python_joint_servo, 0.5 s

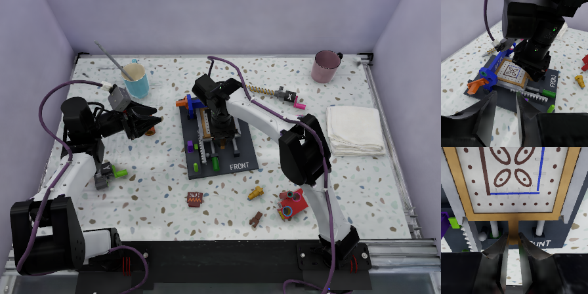R joints 42 131 115 -64 7 32, 340 2 57, 21 3 -98, 16 -99 1, 15. L joints 6 73 38 27 66 7, 333 184 220, 49 -87 -6, -87 -50 1, 26. Camera -168 10 949, 48 0 -88, -1 -100 0
right.servo_j([0.733, 2.279, 2.006, -1.119, 0.125, 0.560])
right.gripper.move(0.015)
left.servo_j([0.097, 1.275, 0.658, 0.472, 1.150, 0.123])
left.gripper.move(0.026)

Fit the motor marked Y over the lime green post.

right.servo_j([0.741, 2.265, 2.073, -1.184, 0.124, 0.558])
right.gripper.move(0.070)
left.servo_j([0.200, 1.062, 0.601, 0.066, 0.910, 0.196])
left.gripper.move(0.022)
